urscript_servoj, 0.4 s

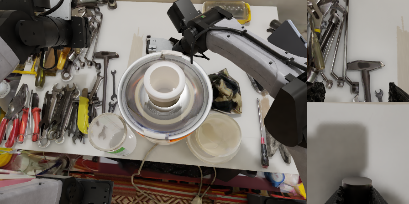R joints 38 148 130 -55 -21 -50, 408 82 21, 0 45 -89, 100 1 0, 22. L joints 0 86 71 -36 0 0, 406 309 186, 62 -1 -78, 0 -100 0, 56. Camera 86 67 600, 32 7 -94, 9 -100 -4
servoj([0.6548, 2.5747, 2.2655, -0.9653, -0.3735, -0.8745]) # right
rq_move(196) # right
servoj([-0.0025, 1.5002, 1.2401, -0.6330, -0.0014, -0.0074]) # left
rq_move(103) # left

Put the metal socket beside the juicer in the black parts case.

servoj([0.5367, 2.3555, 2.1372, -1.0102, -0.3482, -1.0866]) # right
rq_move(213) # right
rq_move(102) # left
